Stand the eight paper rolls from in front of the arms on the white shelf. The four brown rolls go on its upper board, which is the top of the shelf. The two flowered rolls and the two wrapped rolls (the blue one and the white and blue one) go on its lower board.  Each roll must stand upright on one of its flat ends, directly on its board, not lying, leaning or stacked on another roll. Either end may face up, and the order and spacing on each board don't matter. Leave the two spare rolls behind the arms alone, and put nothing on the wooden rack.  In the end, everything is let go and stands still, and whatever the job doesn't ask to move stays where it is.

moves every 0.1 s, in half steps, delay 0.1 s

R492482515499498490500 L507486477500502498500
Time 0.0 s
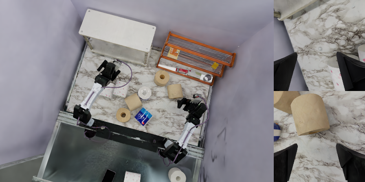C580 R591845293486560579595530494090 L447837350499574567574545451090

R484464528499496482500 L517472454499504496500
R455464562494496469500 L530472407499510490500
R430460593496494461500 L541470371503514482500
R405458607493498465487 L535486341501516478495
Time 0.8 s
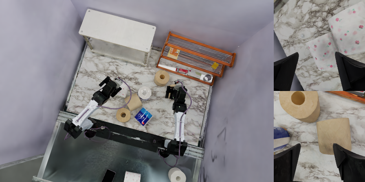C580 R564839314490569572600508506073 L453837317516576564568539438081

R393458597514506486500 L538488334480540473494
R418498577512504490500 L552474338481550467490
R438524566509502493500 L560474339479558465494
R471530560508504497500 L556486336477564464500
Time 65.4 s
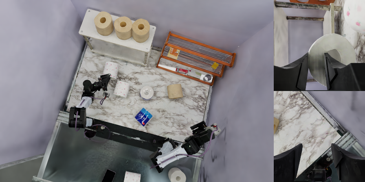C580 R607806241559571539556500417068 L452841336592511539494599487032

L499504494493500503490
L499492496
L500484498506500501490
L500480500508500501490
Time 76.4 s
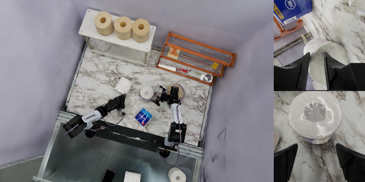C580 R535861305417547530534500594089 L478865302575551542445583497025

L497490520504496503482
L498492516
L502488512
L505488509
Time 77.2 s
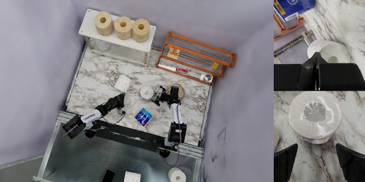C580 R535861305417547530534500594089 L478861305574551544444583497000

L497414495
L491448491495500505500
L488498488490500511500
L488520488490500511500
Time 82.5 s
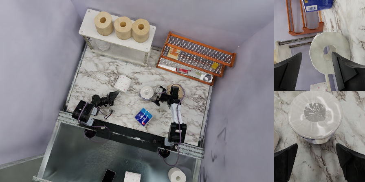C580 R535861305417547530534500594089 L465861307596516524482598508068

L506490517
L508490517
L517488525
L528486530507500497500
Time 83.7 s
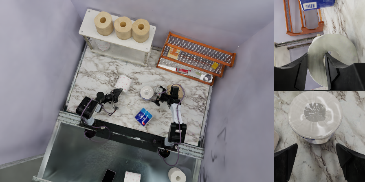C580 R535861305417547530534500594089 L473862313596516525482598508034

L508486513504500499467
L508488513504500499470
L506488511504500499470
L505490507504500499470
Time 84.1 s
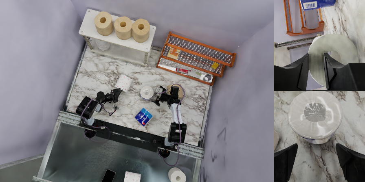C580 R535861305417547530534500594089 L473862314596516525482598508030

L501468504
L501448504
L502414502
L502390502507500497490
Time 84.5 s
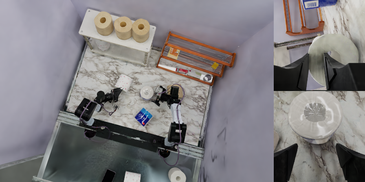C580 R535861305417547530534500594089 L473859314595516525481598507030

L502404502
L500434500
L500482498491502505490
L500506498491502505490
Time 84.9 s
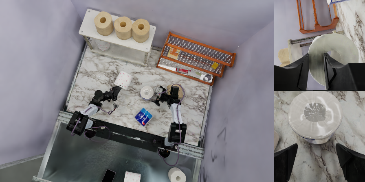C580 R535861305417547530534500594089 L474842315596512526484598512030

L500504498
L500490500
L502484502507502497490
L502482502508502497490
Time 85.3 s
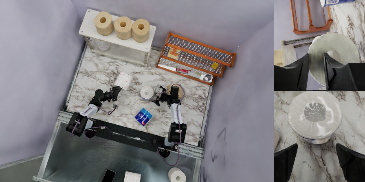C580 R535861305417547530534500594089 L473845315595517525481598506030

L502480502508502497490
L502482502508502497490
L502482500508502497490
L502486498507502497490
L503488496506502499490
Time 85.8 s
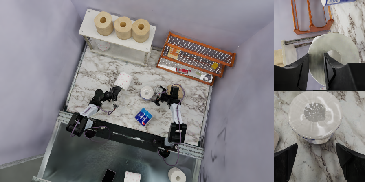C580 R535861305417547530534500594089 L474844315595516525482598507030

L502490498
L500492498
hold
hold
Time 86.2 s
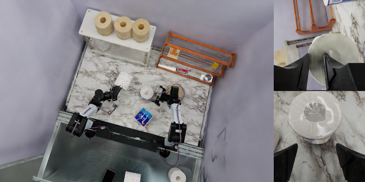C580 R535861305417547530534500594089 L474843315596515525482598509030

hold
hold
hold
L495490518479488495490
L491476535461476492490
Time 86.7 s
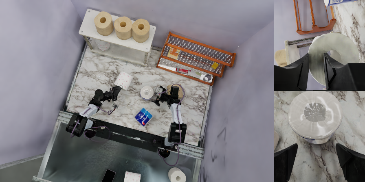C580 R535861305417547530534500594089 L474843315596515525482598510030

L482468566434458478490
L471474589416442469490
L465498598403436461490
L463516602397436457490
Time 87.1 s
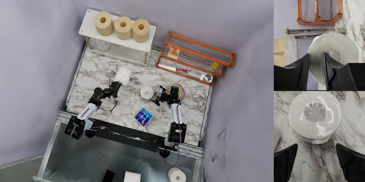C580 R535861305417547530534500594089 L473832323593510536494599489029

L460520607398438451490
L457518615401440445490
L443510629405436442490
L433504638412434439490
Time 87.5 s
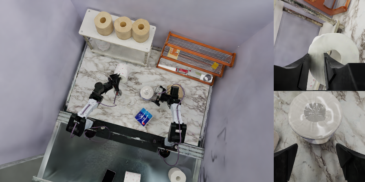C580 R535861305417547530534500594089 L471828337584509553521585453029

R487506506 L424502645417430435490
R472510510 L420506646421428434490
R460516514 L416514643427424433490
R455522518 L415520639433422432490
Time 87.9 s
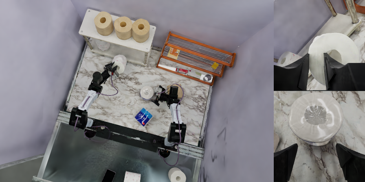C580 R532861305416546529533499595089 L463822359568507573558556441029

R444524524 L421528628443424435490
R431528528494506499500 L426532619449426436490
R410530537492506499500 L438538606459434446490
R394532545492508501500 L447538599469442451490
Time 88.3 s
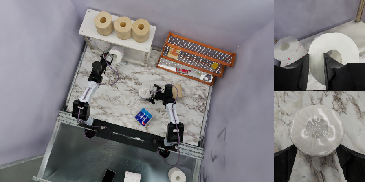C580 R522860308416546529531497595089 L455820379545510589586524454029

R389528556494508499500 L462542581479458467490
R387522564496510499500 L474544567485470478490
R389518569498512500500 L478556541490480486490
R389518569498512500500 L480564523491484491490
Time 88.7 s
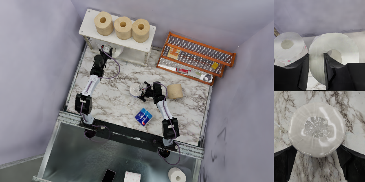C580 R504861313415546526529499596090 L452824391532513594594508467029

R395518568498512500500 L482556514495486493490
R400518564498512500500 L480544509497488493490
R419518557498512498500 L481538505497488493490
R434520547498510498500 L481538503495490493490
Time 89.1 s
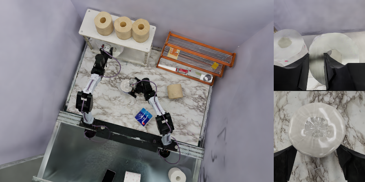C580 R486861321415546527530500595090 L452827393530513594595507468029

R465522535498510498500 L481540503495490495531
R486524524498508498500 L481540503495490495531
R500528514496508497500 L481542503495490495529
R504528515496508497500 L482546501493490495500
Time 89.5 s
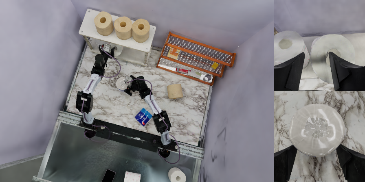C580 R480860325416546528531499595090 L452825393530511595595507469058

R502528512498506498500 L482554499488490498500
R502528512498506498500 L486550500486492500500
R502524512 L492536499490496501500
R502518512 L496518497494498501500
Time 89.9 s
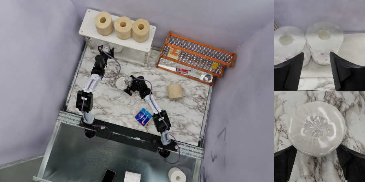C580 R480862325416547529533501595090 L450830394527512596596504473059

R501504510 L499508496
R501494508 L501504496
R499490506 L501502496
R499492504
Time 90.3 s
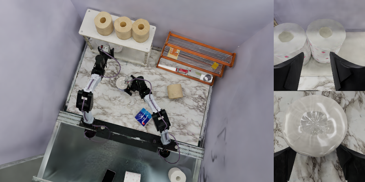C580 R480865326418548530534501594090 L450832393526514596596504473059

R500492502
R498494500 L502496498
R498494500 L502494498
R500496500 L502494500
